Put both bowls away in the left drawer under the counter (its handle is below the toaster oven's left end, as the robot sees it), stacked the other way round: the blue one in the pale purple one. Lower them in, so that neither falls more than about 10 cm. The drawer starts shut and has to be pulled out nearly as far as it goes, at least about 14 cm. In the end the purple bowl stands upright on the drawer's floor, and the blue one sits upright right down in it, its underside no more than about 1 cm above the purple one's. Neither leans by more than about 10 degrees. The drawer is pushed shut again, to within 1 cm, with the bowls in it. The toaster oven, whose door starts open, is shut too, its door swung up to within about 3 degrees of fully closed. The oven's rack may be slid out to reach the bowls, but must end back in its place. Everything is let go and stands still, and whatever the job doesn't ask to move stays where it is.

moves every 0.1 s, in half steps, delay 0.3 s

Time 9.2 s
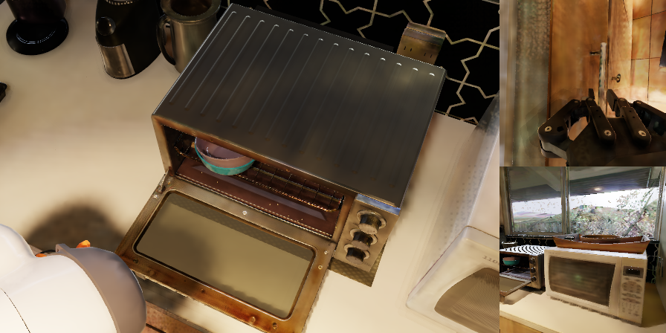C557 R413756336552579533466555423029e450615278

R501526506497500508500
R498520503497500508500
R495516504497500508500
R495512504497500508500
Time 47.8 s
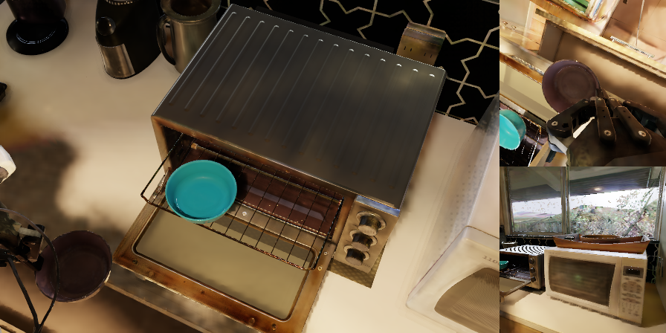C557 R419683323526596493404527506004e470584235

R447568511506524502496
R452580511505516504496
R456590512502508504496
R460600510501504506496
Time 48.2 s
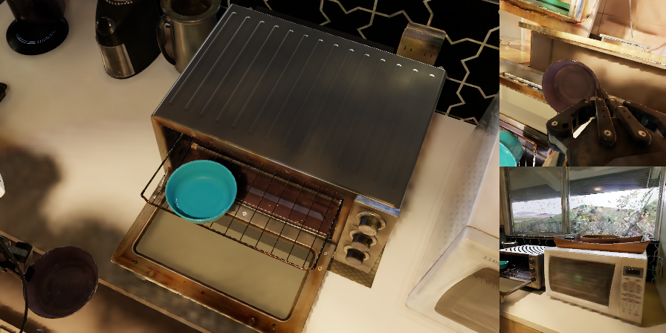C557 R413691322527596492406528522004e468586240

R468580509
R474584508
R477588510502500504496
R479598512
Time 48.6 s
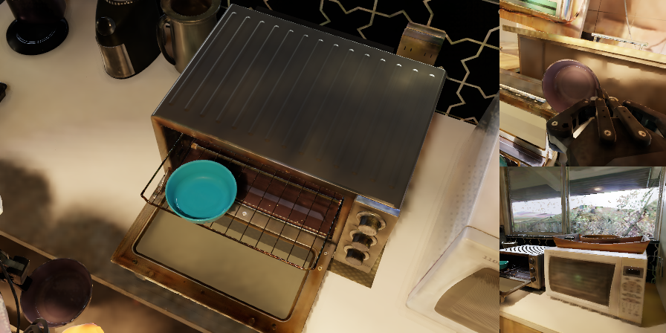C557 R408702322527596492407528526004e466588247

R481580508
R481584508
R484588511
R485600514501500506496
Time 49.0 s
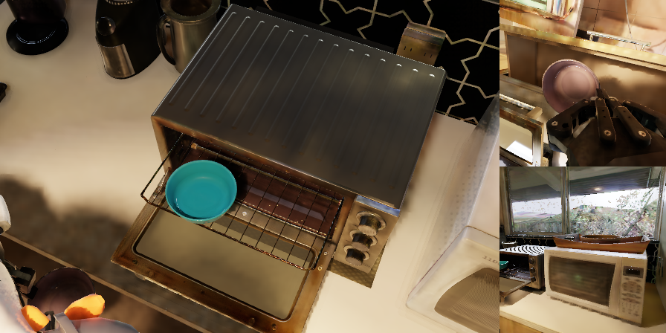C557 R407713322527596493407528525004e464591253

R487582510
R487588510500502510496
R487590510504502515496
R489598512504502518496
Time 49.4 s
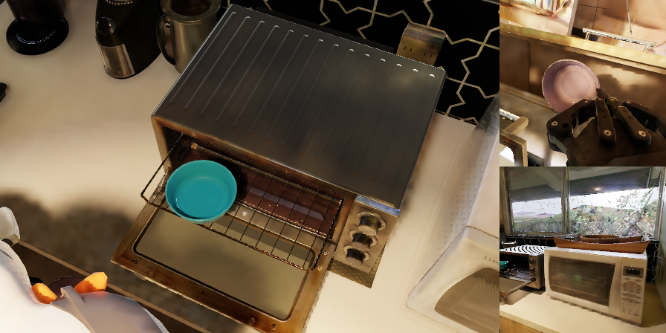C557 R406724322527596493407528524004e463594259

R492606507506502519496
R494610505506502522496
R494610505506502522496
R494606505504502518496
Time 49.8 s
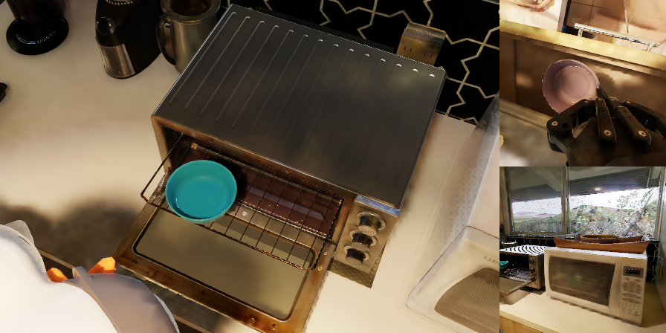C557 R405736323522597494405523523004e462598265

R492596507502502514496
R491584508502504511496
R488560509502504507496
R487550510504504505496
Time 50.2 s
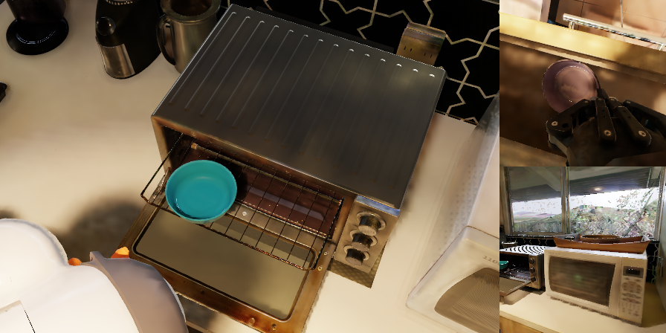C557 R405751322514599497404514522004e461603271

R486542512504504505496
R485540516504504505496
R487538518502504504496
R487536518502504504496
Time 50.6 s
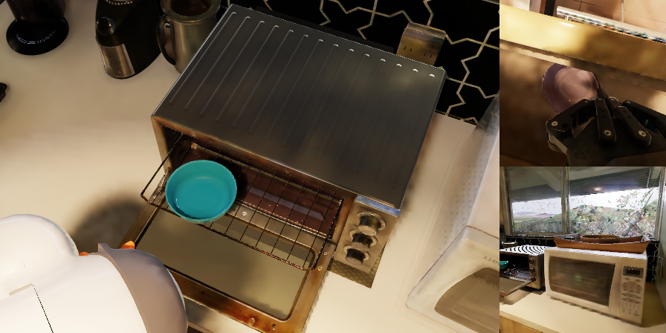C557 R406760321512599496403513522004e460607276

R487536518502504504496
R487534518502504504496
R487534518502504504496
R487530518502504504496
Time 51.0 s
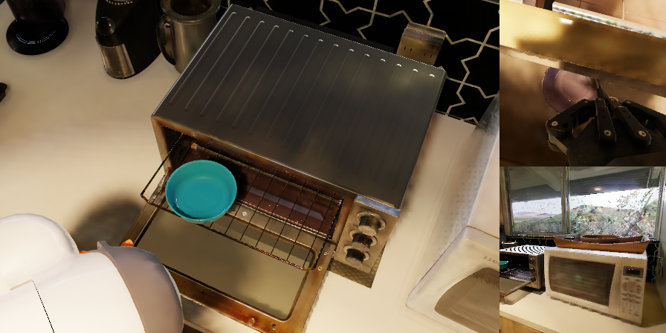C557 R406763321512599496403512522004e459610277

R487524518505504504496
R487518518505506504496
R488514516505506504496
R488512516502504504496
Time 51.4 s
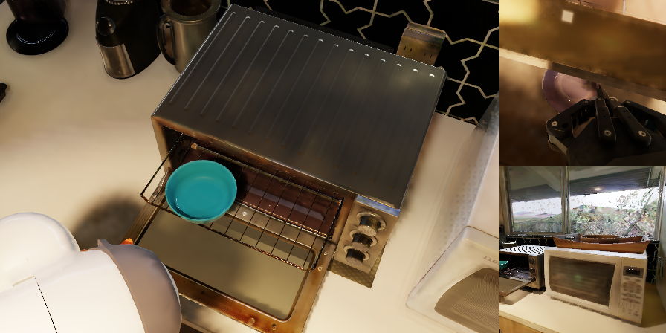C557 R406766321512599496403512522004e458611279

R488512516502504504496
R490512513
R494510508
R495506504
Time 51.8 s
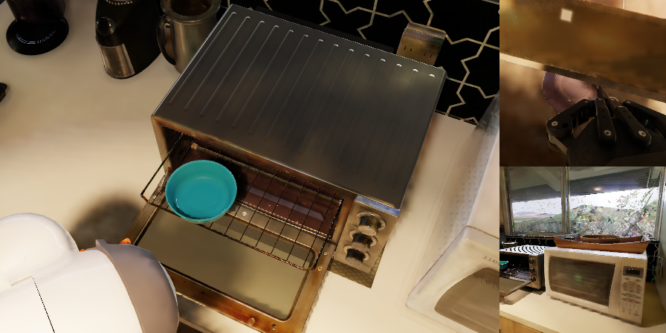C557 R405767322511599497403512522004e457612279

hold
hold
hold
hold
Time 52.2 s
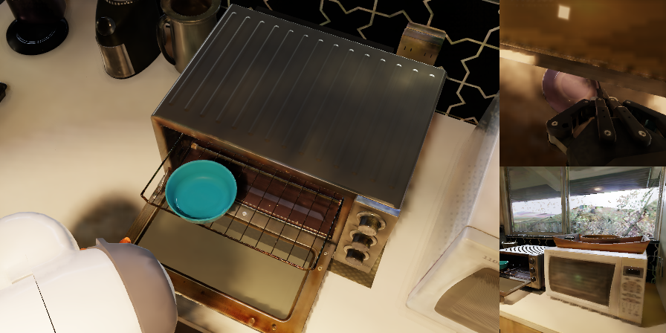C557 R404768323510599497403511524004e457613280

hold
R500500497500500500516
R500500497500500500516
R500500497500500500516
R500500497500500500512
